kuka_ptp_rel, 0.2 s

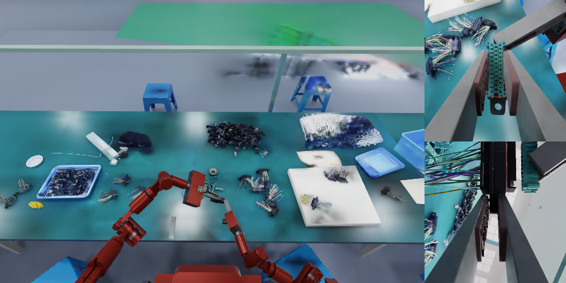R joints 125 -82 -145 -107 -28 58 -54, 479 -82 192, 96 28 -8, -1 32 95, 7. L joints -143 -94 136 -72 -71 70 53, 494 -27 223, -1 -81 -59, -97 14 -18, 12. Camera -60 -13 1259, 67 1 -74, 1 -100 0

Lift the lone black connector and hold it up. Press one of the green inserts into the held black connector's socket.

R: GRIP(0.0)
L: PTP_REL {A1 0.06, A2 -0.05, A3 -0.01, A4 0.09, A5 0.06, A6 -0.04, A7 0.06}
L: GRIP(0.0)
